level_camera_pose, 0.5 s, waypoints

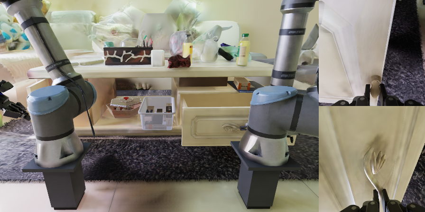R 377 383 781, -57 41 71, 0 87 -50, 9. L -631 344 848, 75 64 18, 23 0 -97, 17. Camera 493, 0 33 94, 100 1 0
R594596445443541571500587450009 L342586462575564518523500403017

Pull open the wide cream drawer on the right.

R594596443443541571500587450000 L339586462575564515519500402000
